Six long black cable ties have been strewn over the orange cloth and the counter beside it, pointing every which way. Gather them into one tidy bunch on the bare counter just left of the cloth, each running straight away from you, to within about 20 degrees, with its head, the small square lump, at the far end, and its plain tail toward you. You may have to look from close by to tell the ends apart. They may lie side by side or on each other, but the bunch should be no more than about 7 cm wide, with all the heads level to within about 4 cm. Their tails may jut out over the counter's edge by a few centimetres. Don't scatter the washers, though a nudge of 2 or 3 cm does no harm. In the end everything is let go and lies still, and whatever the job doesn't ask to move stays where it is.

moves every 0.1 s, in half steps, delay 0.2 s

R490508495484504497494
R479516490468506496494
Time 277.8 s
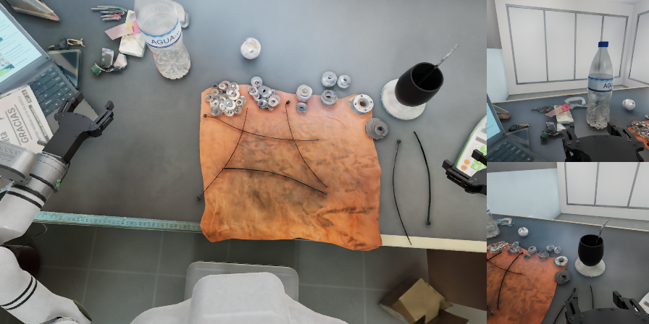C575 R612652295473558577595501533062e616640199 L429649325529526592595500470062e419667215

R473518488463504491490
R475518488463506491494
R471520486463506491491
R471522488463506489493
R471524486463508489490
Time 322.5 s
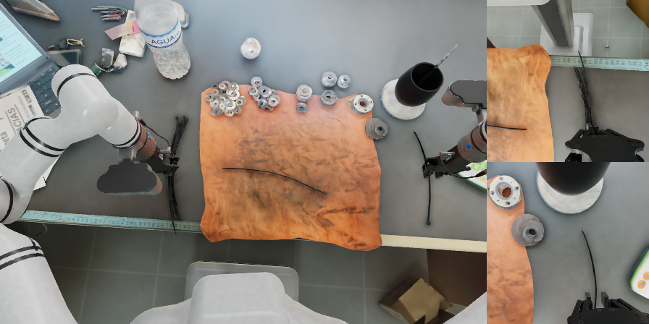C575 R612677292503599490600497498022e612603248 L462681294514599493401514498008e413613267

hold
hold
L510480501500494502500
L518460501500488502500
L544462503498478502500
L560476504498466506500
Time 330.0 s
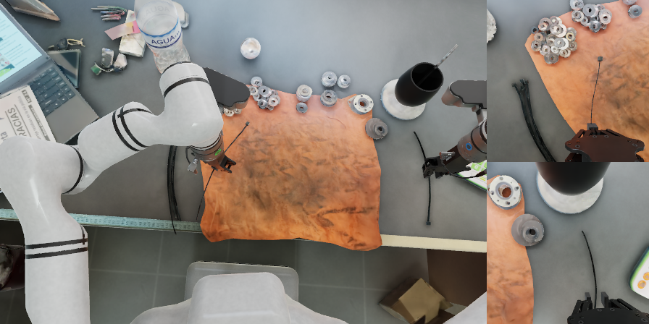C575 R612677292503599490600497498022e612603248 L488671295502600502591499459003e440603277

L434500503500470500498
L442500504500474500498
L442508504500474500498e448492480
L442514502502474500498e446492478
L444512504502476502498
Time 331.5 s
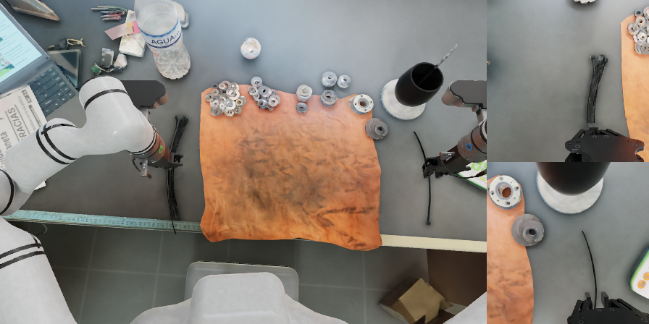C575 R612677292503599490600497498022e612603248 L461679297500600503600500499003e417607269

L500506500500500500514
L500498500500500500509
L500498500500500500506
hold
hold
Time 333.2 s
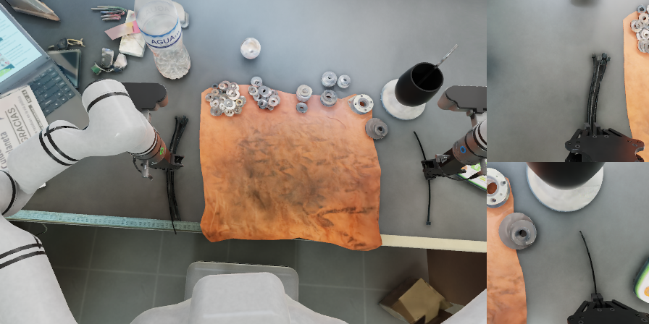C575 R613683292503599489600496497003e612606249 L461681297500600503600500499011e416608269

hold
R500484500
R500466500
R500438502
R500420502
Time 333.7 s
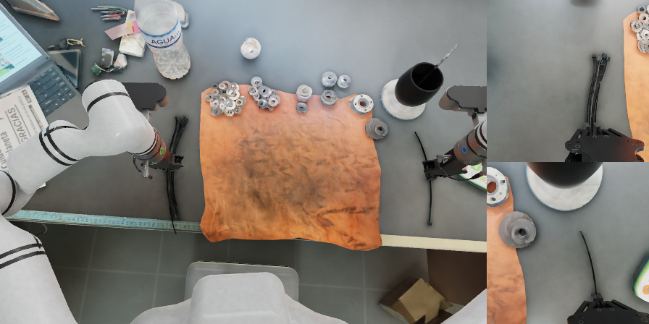C575 R613682292503599489600497496002e612605249 L461681297500600503600500499011e416608269

R498446504
R498480506
hold
hold
hold
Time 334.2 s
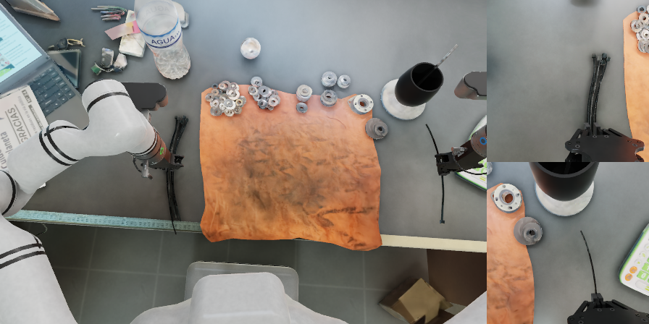C575 R613671292503599489600497496002e610599250 L461681297500600503600500499011e417608269

hold
R500498500498454504499 L500480500
R500498500499406508499 L500462500
R498500500499398510499 L488442503
R500500500497402512499 L476434500
R500500500499440508499 L480454501
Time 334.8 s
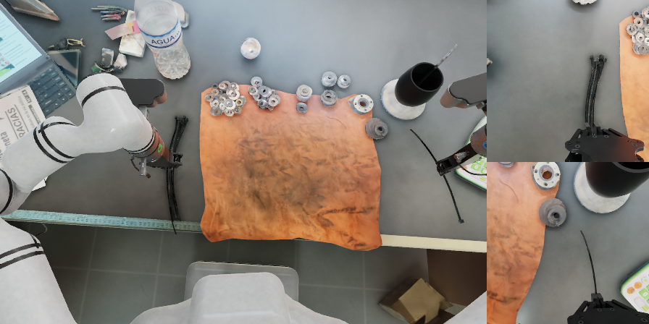C575 R613671292504599489591501540002e610599250 L461676297500600503600500499011e417605269

R498500500498440506499 L464470501500498500505
R498500500497412508499 L446472496498500500505
R500498502498438506499 L450478498
R476500504500472506499 L448486498500498500507e468478470
R454500503502482506499 L438488497498500500507e461476463
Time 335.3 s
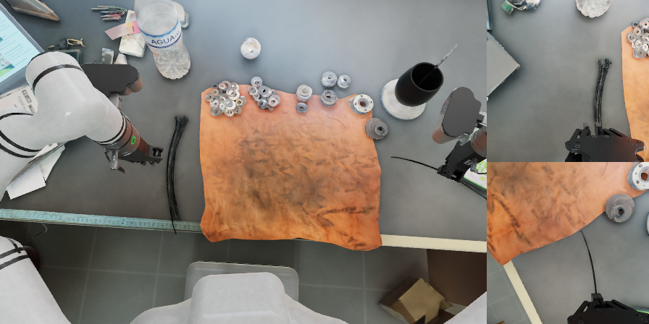C575 R613671292504599489542508591002e611599249 L453665296500600503600500498015e412599265

R458500503502486504499 L442490498498496502505
R454500501502482504499 L452490500500496500508
R438500503502476506499 L452490496500498500507
R428502505503474508499 L446490496
R428502505503474508499 L454492495498498500507
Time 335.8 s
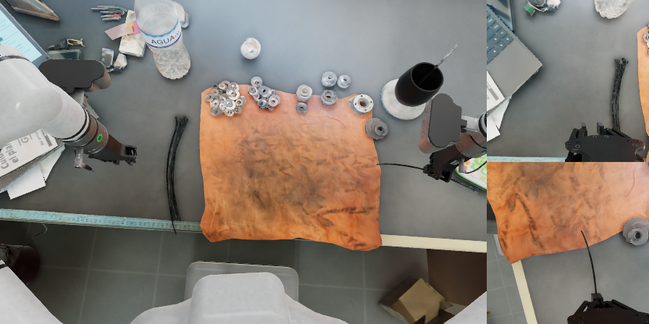C575 R603670292502600491525508597002e610600250 L441662296500600502600500498026e406595259

R424500508505474508499e489494511 L458494497498498500506
R424498508504474506499e487494513 L462494497e488482479
R426496507504474506499 L466494497498498500506e491480481
R422500506504472506499 L472494500500498500506
R422500506505472508499 L476496500
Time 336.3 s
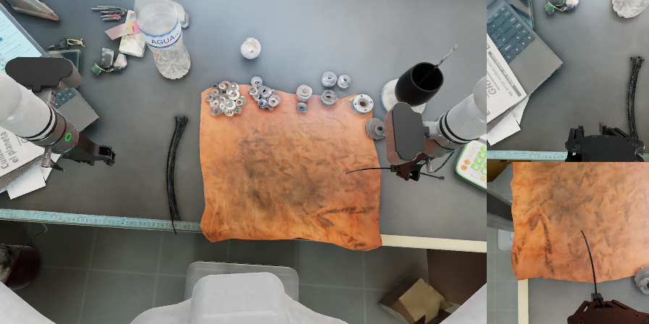C575 R585671294498600493502507600002e608600253 L430660295500600501600500498034e401593254

R420500506505472508499 L484498499
R422498506504472506499 L494500500
R420498506504472506499
R420500506506472506499
R420500504506472506499 Le502488496
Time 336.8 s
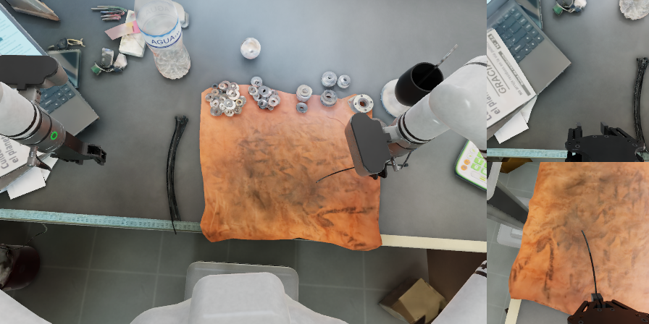C575 R567670295494600496478503598002e603602258 L426659295500600501600500499039e400591252

R424500504504472506499 Le502486496
R424500506506472506499
R424500506506472506499
R424500504506472506499
R424500504506474504499
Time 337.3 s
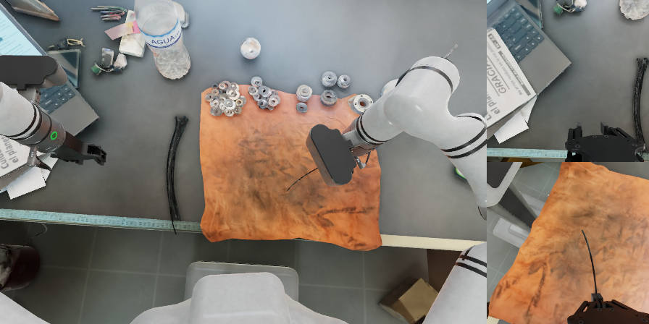C575 R548670296490600499456496590002e595603264 L426659295500600501600500499039e400590251

R422500506506474504499
R422500506506472506499
R422500506506472506499
R424500504506474504499
R422500504508474503499
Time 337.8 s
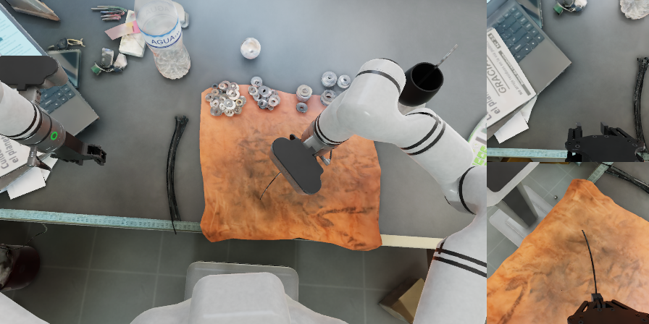C575 R529670297486599502436490576002e584604270 L426659295500600501600500499039e400590251

R422500504508474503499
R422500504508474503499
R424500504506474504499e441510510 Le504488498
R424500504506474504499e438510509 Le504488498
R422500502508474503499
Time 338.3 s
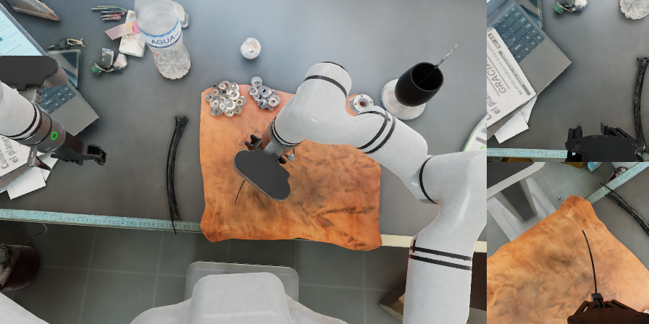C575 R511670299483598505420483558002e571604273 L426660295500600500600500499039e400589251

R420500502508474503499
R422500504508474503499
R424500504508476503499
R424500502508476501499
R424500502508474501499
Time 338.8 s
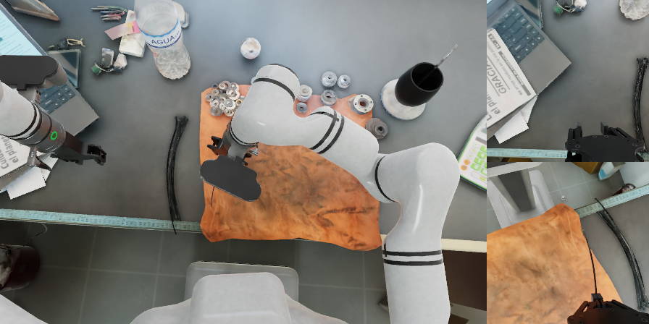C575 R492670300479597507410478537002e556604274 L426659295500600501600500499039e400588250

R422500502510474503499
R426500504510476503499
R426506504510476501499
R430510503508478501499
R442512498506482500499
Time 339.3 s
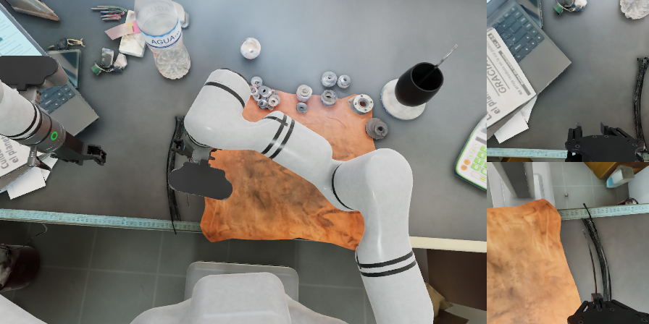C575 R474670301475596510404474513002e541603271 L426659295500600501600500499039e400588250

R458518499504488500499
R468522496504492502499
R476522498502494502499
R482518499502494500499
R490516501
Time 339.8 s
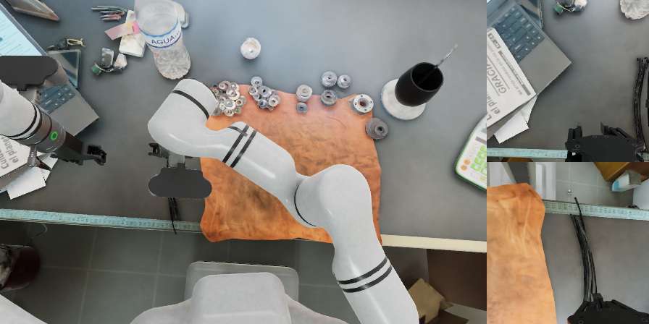C575 R462675301473596511404473499002e529603266 L426659295500600501600500499039e400588250

R494516498
R498516500
R500516500
R500512500
R500504500500500502514
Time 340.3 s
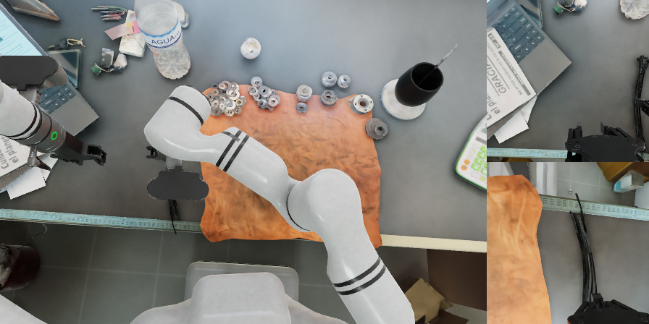C575 R461678301473596511404473497002e527605265 L426659295500600501600500499039e400588250

R498496500500500502510
R500494504500500500506
R500496504
hold
R498500496
